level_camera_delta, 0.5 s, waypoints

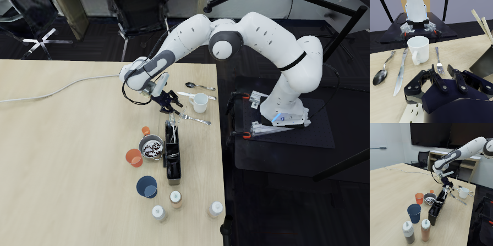R -29 928 611, 80 52 -28, -33 0 -94, 46. Camera 982, 0 87 49, 100 0 0

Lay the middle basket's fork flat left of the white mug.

R486429542516498543501
